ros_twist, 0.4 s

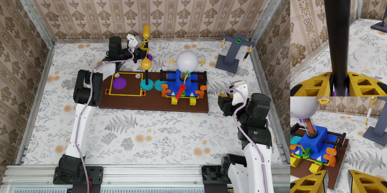R 265 -291 200, 87 23 -43, 25 -97 -1, 23. L 619 21 84, 44 -88 -17, -89 -45 2, 15. Camera -171 2 959, 50 3 -87, 0 -100 -3

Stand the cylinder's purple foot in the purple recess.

right_twist: {linear: {x: 0.000, y: 0.000, z: 0.000}, angular: {x: 0.00, y: 0.00, z: 0.00}}
right_gripper: {position: 0.024}
left_twist: {linear: {x: -0.016, y: 0.015, z: 0.120}, angular: {x: -0.01, y: -0.01, z: 0.11}}
left_gripper: {position: 0.000}
